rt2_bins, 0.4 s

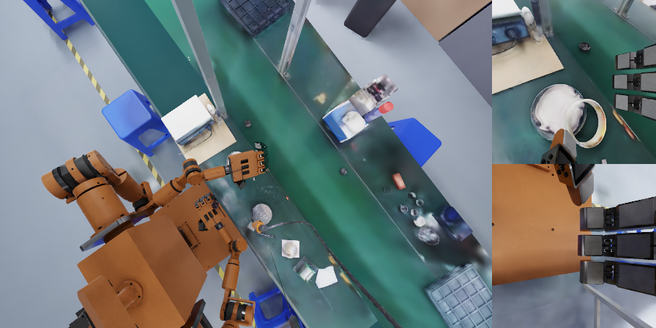R 104 80 -165, -16 -9 -98, -77 -61 18, 14, tips -134 -60 124, -112 -76 118, -91 -103 116, -69 -128 104. L 461 151 83, -23 48 -85, 91 42 -1, 92, tips -131 49 137, -184 152 123, -159 180 122, -132 205 110. Camera 424 53 1168, 5 8 -100, 81 -58 -1

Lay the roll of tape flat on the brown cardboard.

0 128 128 128 128 128 128 225 128 128 128 128 128 128 128 128 128 128 128 128 126 128 121 128 127 128 64 128 128 128 128 128 128 128 128 128 128 128 128
